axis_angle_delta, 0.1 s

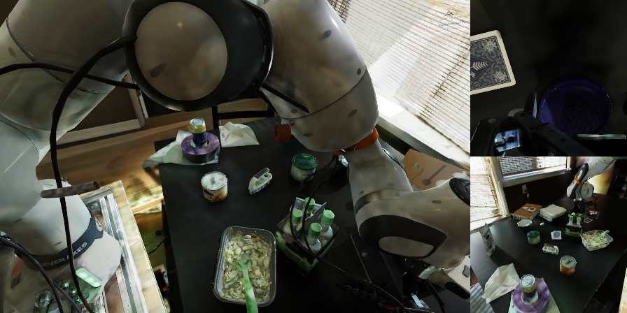R 557 -382 35, 0 0 -100, 49 87 0, 88. Camera 156 -401 641, 39 66 -65, 86 -52 -1

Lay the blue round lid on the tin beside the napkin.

position: -0.3 0.0 0.0; rotation: -0.13 0.99 -0.08 0.1
